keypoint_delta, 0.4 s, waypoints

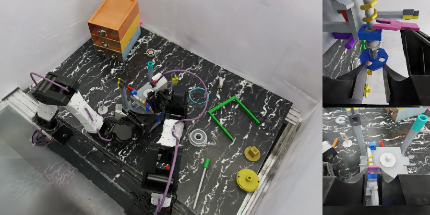R -39 924 618, -65 29 70, 73 -1 68, 19. L -25 985 558, 62 12 78, 10 -99 7, 32. Camera 1105, 1 85 53, 100 -1 0

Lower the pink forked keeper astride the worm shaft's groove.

R501500502512500510484500484 L511500514500508503496516497
